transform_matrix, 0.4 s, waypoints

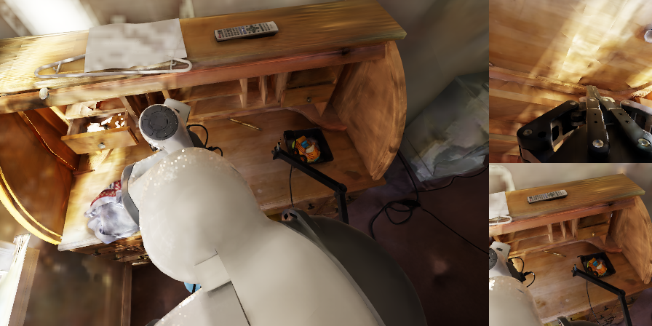R 33 671 404, 5 52 -85, -100 4 -3, 0. Camera 3 179 1026, 26 42 -87, 85 -53 0
matrix: -0.021 -0.999 0.048 0.033 -0.854 0.043 0.519 0.671 -0.520 -0.030 -0.853 0.404; gripper: 0.000

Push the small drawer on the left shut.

matrix: 0.009 -1.000 -0.004 -0.110 -0.753 -0.010 0.658 0.735 -0.658 -0.003 -0.753 0.383
